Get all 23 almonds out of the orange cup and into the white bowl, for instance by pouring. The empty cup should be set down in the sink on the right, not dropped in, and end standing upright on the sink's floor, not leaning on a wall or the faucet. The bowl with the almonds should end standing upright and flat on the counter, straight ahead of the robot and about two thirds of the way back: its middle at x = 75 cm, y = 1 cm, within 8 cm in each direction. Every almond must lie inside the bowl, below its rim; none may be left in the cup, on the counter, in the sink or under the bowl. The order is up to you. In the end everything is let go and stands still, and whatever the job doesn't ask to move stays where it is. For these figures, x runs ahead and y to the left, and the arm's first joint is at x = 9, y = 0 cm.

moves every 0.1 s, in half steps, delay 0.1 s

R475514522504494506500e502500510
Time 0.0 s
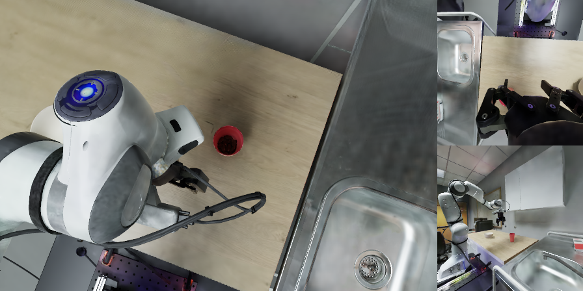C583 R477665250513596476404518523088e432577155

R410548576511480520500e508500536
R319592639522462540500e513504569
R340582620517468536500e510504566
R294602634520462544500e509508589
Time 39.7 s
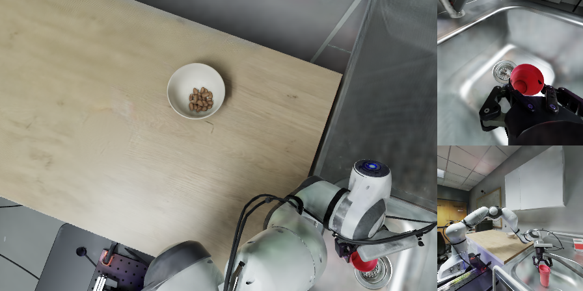C583 R598738200519571432404499472070e492629202

R502520516509500500490
R499518513508502501490
R496514509506502501490
R497510507
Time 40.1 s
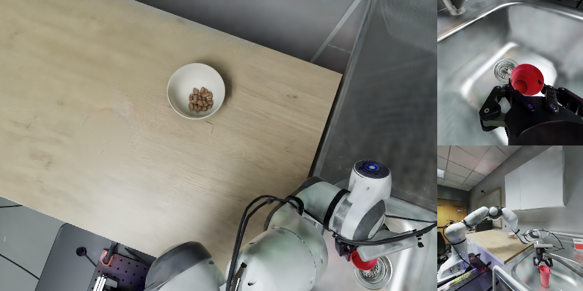C583 R599740201519573434404500471070e493629202

R498504505
R497502503
hold
hold
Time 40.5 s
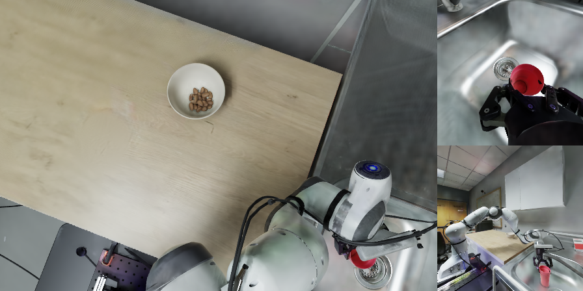C583 R598741202519574436404500472070e493629201

hold
hold
R498498499500500500518
R498498499500500500518
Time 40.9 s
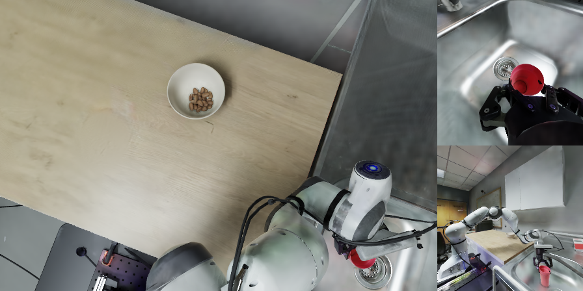C583 R598741202519574436404500472070e493629201

R498498499500500500518
R498498499499500502513
hold
hold
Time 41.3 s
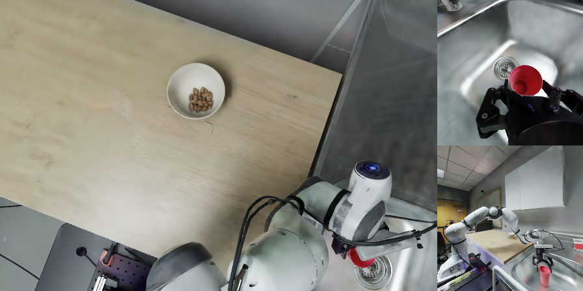C583 R598741202519574436404500472088e493629201

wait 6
R498490499
R498482504
R497458507
R494436513
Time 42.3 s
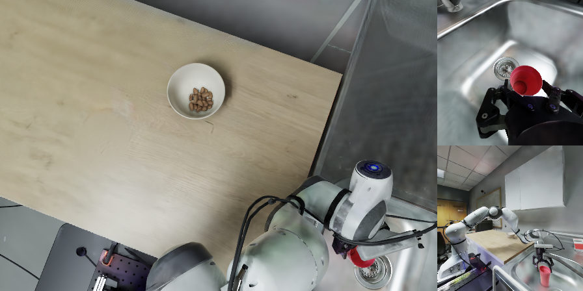C583 R599739202518574435404500472088e492628201

R489406519
R485384524
R481368529
R479360528
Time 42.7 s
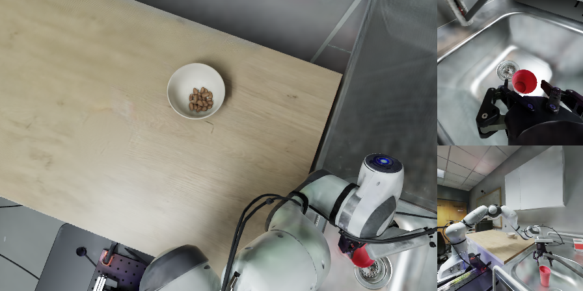C583 R599723206519574435404500472088e490622200

R477360527
R478360525
R480376522
R482390521
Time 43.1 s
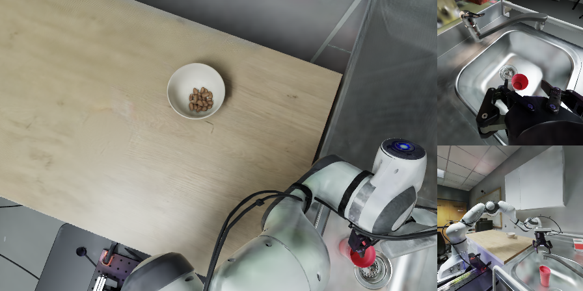C583 R597705210518574435404500472088e486615199

R485420513
R490444509
R492470503
R494486499
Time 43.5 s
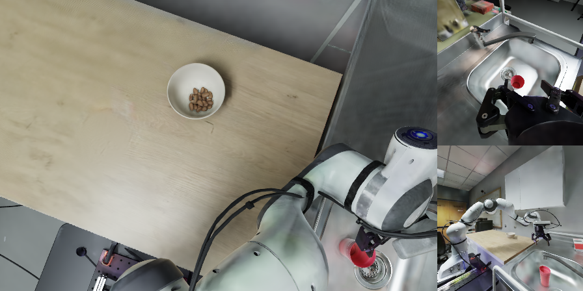C583 R596694213518574436404500472088e483612199

R495492498
R495494498
R496494498
R496494498
R496494498
R496494498
R497496497
R497496497
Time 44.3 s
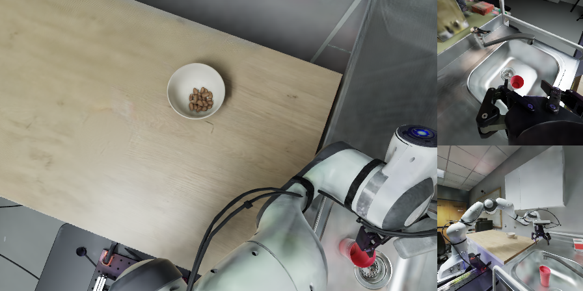C583 R596694213518574435404499472088e483611199

R497498497
R497500497
R496502498
R496504498
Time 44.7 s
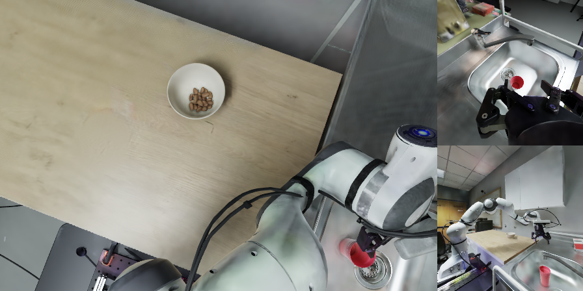C583 R596693212518574435404499472088e483611199

R496504498
hold
hold
hold
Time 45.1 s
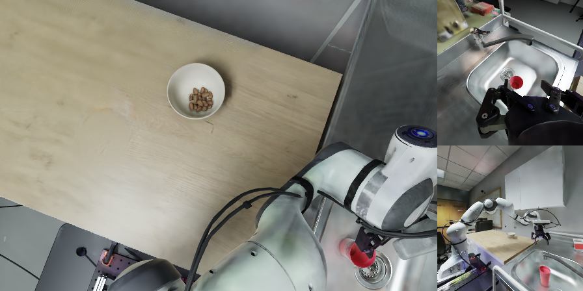C583 R595694212518574435404499472088e483611199

hold
hold
hold
R504500502
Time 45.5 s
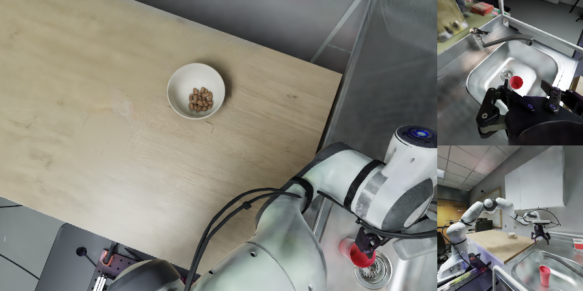C583 R595693212518574435404499472088e482611199

R504500502
R504500502
R504500502
R504500502
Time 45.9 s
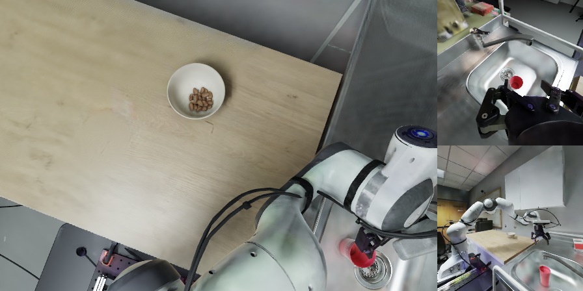C583 R595693212518574435404499472088e482611199

R504500502
hold
hold
hold
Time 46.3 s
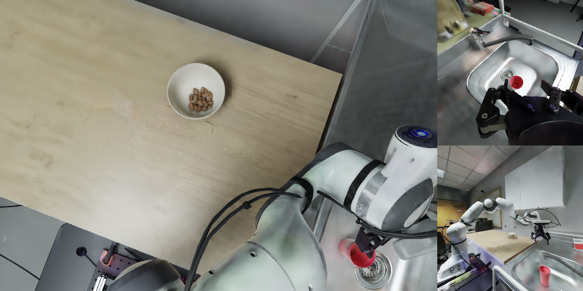C583 R595693212518574435404499472088e482611199

done
